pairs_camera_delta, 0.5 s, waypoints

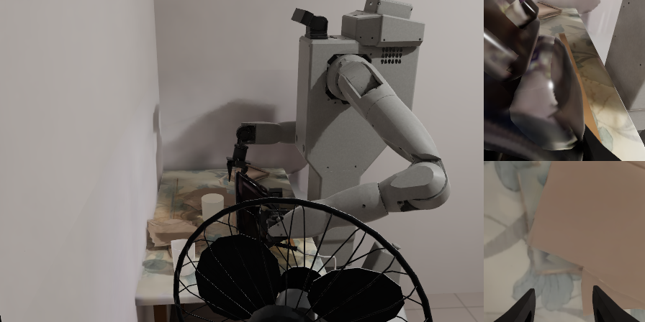R -31 82 2158, -19 97 15, -98 -17 -12, 43. L 115 185 1665, 5 -7 100, 100 -3 -6, 25. Camera 893, 0 -94 -34

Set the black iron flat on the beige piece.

R: position x=-2 y=-1 z=+2 rotation rx=+0.0 ry=+0.1 rz=+0.0 grip=+1 | L: position x=-29 y=-56 z=-12 rotation rx=+2.1 ry=-4.7 rz=-23.1 grip=-25
